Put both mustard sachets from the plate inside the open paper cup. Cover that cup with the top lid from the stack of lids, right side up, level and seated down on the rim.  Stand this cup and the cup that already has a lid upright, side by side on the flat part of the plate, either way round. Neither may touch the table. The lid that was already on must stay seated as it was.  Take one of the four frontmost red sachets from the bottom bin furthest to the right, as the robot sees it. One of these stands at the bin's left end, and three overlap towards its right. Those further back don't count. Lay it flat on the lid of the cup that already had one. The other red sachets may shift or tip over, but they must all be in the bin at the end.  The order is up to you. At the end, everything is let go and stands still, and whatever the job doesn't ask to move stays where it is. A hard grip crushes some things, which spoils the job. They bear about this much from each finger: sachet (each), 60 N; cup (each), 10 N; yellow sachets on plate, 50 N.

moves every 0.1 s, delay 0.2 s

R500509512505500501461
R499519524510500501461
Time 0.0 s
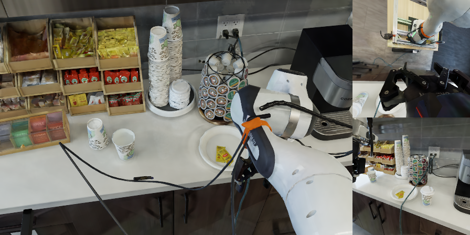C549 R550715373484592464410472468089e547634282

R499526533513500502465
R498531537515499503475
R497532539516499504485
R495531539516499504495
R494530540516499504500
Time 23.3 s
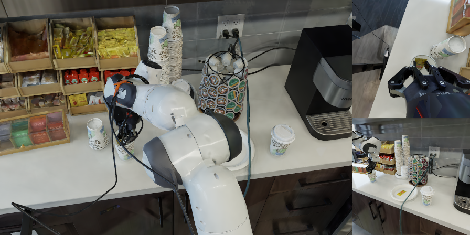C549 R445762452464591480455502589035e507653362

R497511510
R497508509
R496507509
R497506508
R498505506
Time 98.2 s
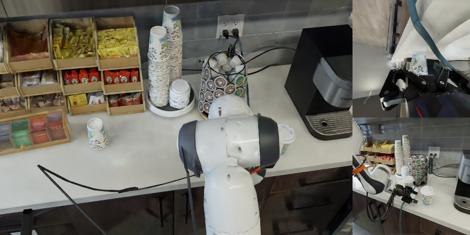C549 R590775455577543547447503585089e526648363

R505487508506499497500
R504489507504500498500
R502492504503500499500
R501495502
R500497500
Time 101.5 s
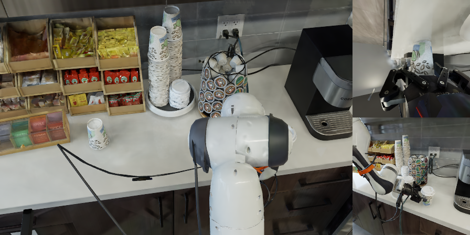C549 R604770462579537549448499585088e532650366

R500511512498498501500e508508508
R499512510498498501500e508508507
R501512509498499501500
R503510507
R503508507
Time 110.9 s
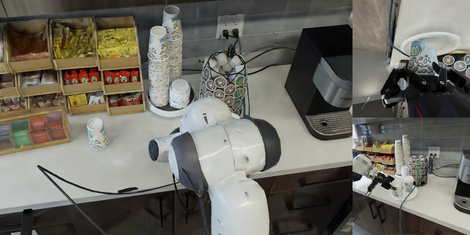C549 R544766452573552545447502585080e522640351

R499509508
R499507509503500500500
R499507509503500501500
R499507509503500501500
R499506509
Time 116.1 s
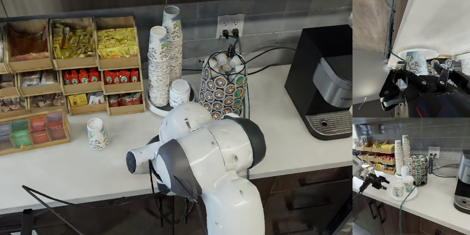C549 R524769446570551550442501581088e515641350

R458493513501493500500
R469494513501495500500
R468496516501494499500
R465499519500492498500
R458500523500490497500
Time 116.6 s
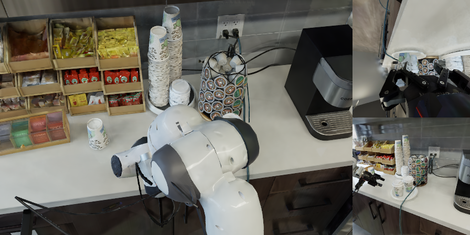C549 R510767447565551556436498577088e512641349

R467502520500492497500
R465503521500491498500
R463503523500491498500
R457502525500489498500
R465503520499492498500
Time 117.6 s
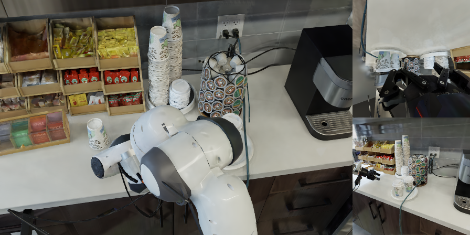C549 R485764457553548570421498561088e506645352

R461507527499489500500
R456507532499487500500
R466507526499490499500
R467509529499489499460
R465510533499487499460
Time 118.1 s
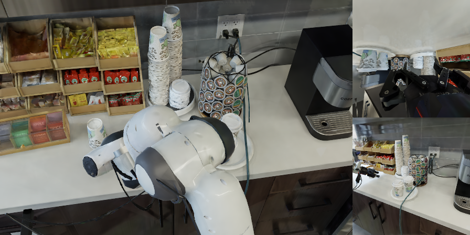C549 R472763464545547576414498552088e503648355

R464510536499486500461
R466511542499482500471
R469512547499479499482
R473513551499476499492
R477514553499475499500
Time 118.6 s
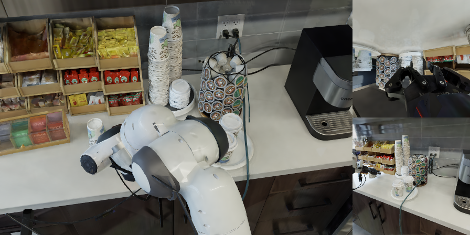C549 R460764474531545583407498536050e501653359

R483513541499481499500
R485514540499483499500
R484514537500484500500
R483513537500483501500
R488512529499488502500
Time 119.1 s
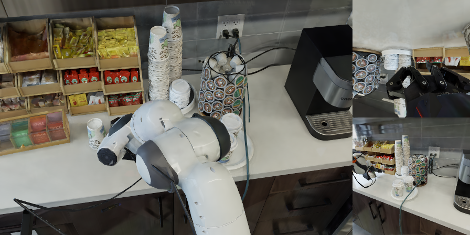C549 R453765488510544589401501511046e503658366

R491512526499490502500
R492511523499491502500
R491510522499491503500
R492510520499492503500
R494510519499494503500
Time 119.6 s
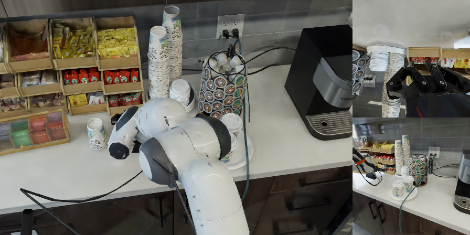C549 R450767497498543590400503496046e504664371

R494510517499494503500
R493509516499494503500
R494509515499494503500
R495508514498495504500
R496508511498497504500
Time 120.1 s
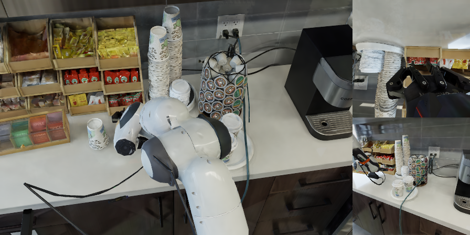C549 R449767501491543590401503489046e504667373

R496508508498498504500
R496507506498499504500
R496507504498499503500
R496507504498499503500
R496507503498499503500
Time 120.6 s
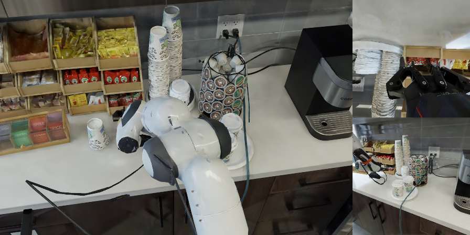C549 R448768504489543590401503486046e505669375

R497506503499499503500
R499504503
R500502502
hold
hold
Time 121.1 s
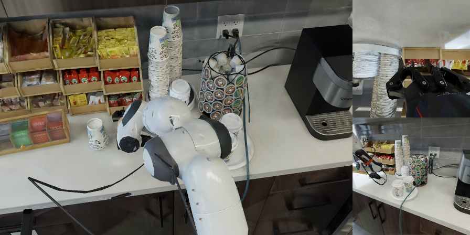C549 R447770504487543589401501485046e505671376

R499498499
hold
hold
hold
hold
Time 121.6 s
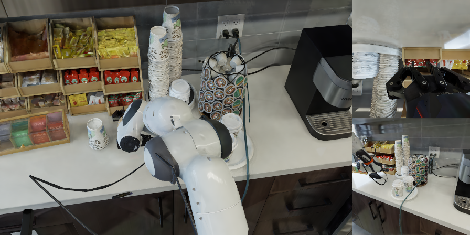C549 R447770505487543589401500485046e505672377

R500501508
R499503514
R499504518
R499507520
R499508520
R499507518
R500506515
R500505514
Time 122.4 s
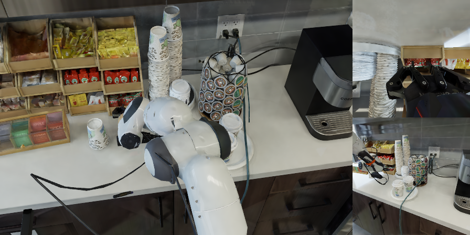C549 R446770509485543589401498485046e505675379

R500504514
R500503514
R500503513
R501504510
R501504507
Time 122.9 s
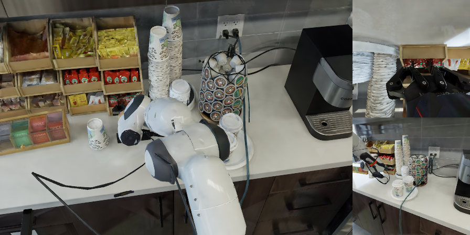C549 R446770513485542589401498485046e505679380

R501504505
R502503504
R502503503
R502503503
R502503502
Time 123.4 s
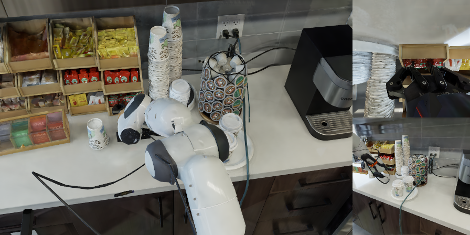C549 R445770515485542589401498485046e505681381

R501502501
hold
hold
hold
hold
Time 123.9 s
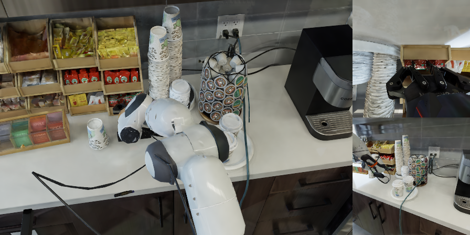C549 R446771515487544589401500485046e505682381

hold
hold
hold
hold
R500500500500500500460
R500500500500500501460
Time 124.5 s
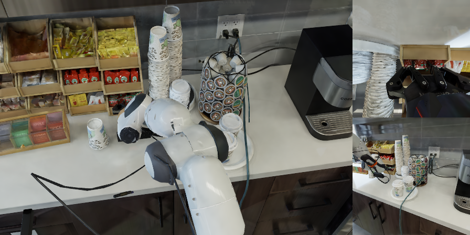C549 R446771515487543589401500485046e505682381

R500499500500500501460
R500499500500500501466
R500500500500500501467
R500500500500500501467
R500500500500500501468
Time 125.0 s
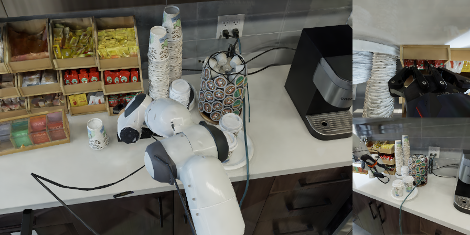C549 R446771515487543589401501485033e505682381

hold
hold
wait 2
R500488500
R500477500
R500467500
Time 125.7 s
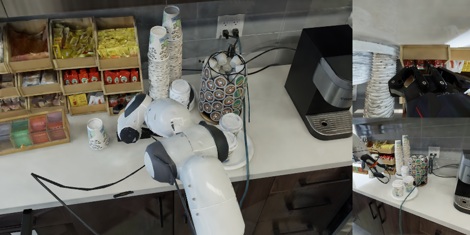C549 R446771515487543589401500485033e505682381

R502460499
R503468497
R505480496499501497490
R506492494498501496490
R506500493498501496490
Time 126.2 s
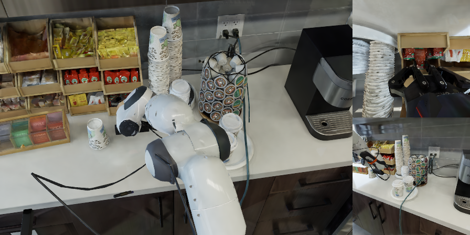C549 R444761517485542589401497484033e506679380

R505501492498501496490
R505500493498501496490
R504499494499501497490
R503497495
R502497497
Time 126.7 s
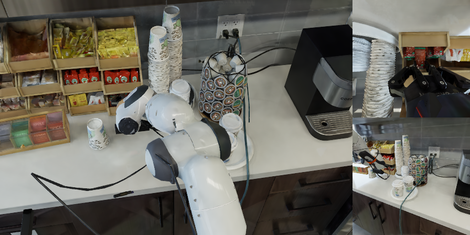C549 R445761517486543589401498485033e506678380

R502498498
hold
hold
R500500502
R500500503
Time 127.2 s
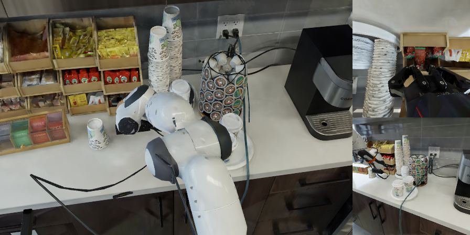C549 R446760515486545589401500485033e506675379

R499500502
R499500502
hold
hold
hold
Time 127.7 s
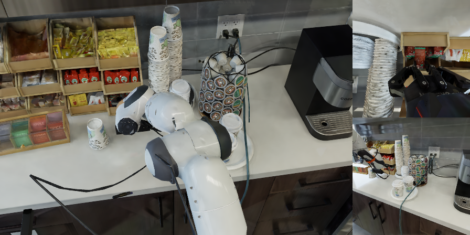C549 R446760515487544589401501486033e506675379

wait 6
R500502494
R501502486
R504500473495501501490
R506496461490502501490
R518489455484503502490
R530484454479503502490
R530482463482502501490
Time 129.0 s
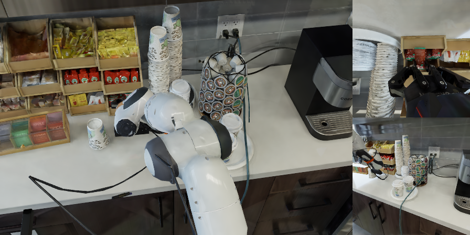C549 R446761511489548587401498488033e506672377

R537479468483501501490
R540480469482501501490
R537484471483500501490
R538482470482500502490
R538480468481500502490
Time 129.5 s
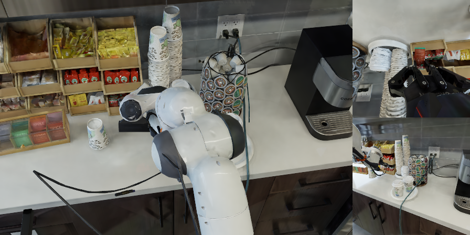C549 R458757503494566575400494497033e512661372

R534481470483500501490
R537479470483500500490
R538478469482501500490
R534480472483501500490
R536479473483501500490
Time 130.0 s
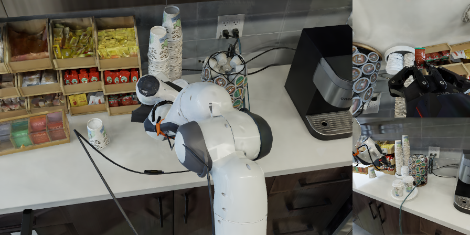C549 R472752497494581559400491503033e525653368

R538479473483501501490
R534481476485501501490
R537481476484502501490
R539482475483502501490
R534483479485502501490
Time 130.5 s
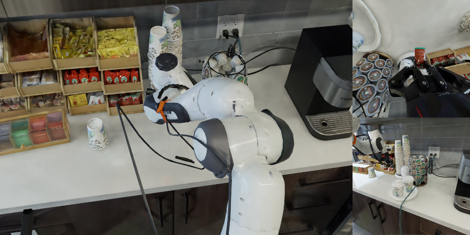C549 R486748490494592539401490509032e534648364

R536482481487502501490
R537484481488502501490
R540485479487502501490
R531485485491501501490e503493490
R532486484492501501490e503493490
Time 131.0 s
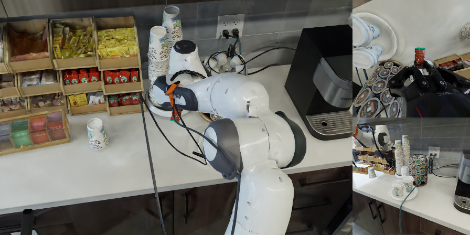C549 R500746482495598519402491516032e539646361

R534488482491501500490
R541489478489501500490
R534488484492501500490
R536489484492502500490
R538491482491502500490
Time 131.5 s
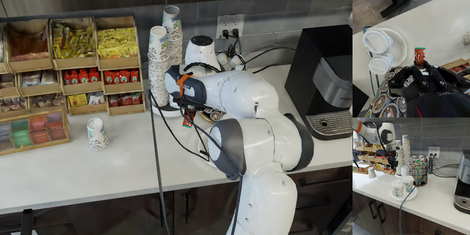C549 R512746474494600505402493520032e542644359

R542492478490502501490
R534491485493502501490
R536491484492502501490
R537491482491502500490
R541492479489502501490
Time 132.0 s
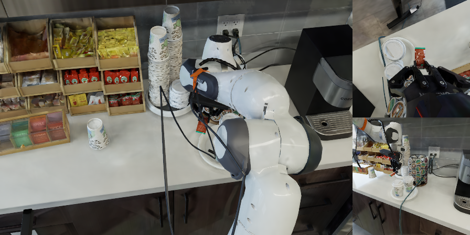C549 R524747467492599492403494524032e545644358

R533492486493502501490
R532496488492502501490
R530499489492502501490
R529501490492502501490
R527501493493502502490
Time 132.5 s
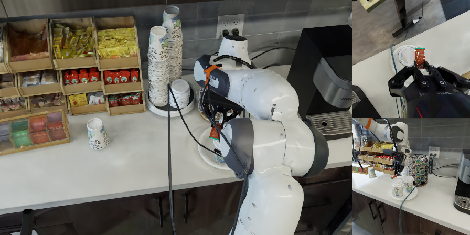C549 R536747459492598480404498527032e548645358

R524500496494502502490
R518502500496501501490
R512504504497501501490
R509505505
R508505506498501500490
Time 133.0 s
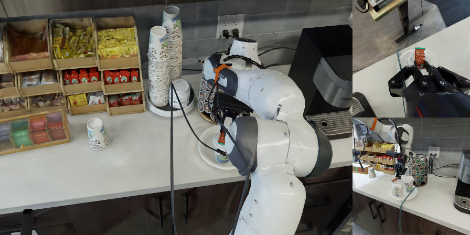C549 R544749454490595471404499529032e551647360

R509505506
R510504506498501500490
R510504506
R509501507e498506508
R509498507e497504506
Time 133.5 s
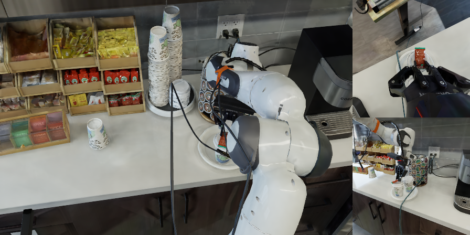C549 R544753453489594468405498530032e552649362

R507496507
R506495507
R506495506
R506495506
R505495505
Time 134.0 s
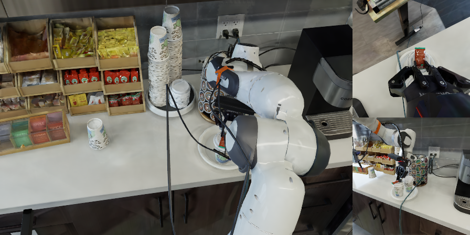C549 R545754454489594467405499530032e552650363

R503497504
R501499503
hold
hold
hold
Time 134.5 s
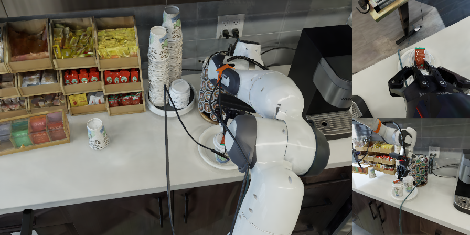C549 R546753455489594468405499530032e551650363

hold
hold
hold
hold
R500499499500500499514
R500499499500500499514
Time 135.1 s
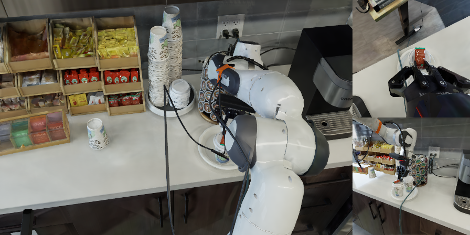C549 R546753455489594468405499530032e551650364

R500499499500500499514
R501499499500500499508
hold
hold
hold
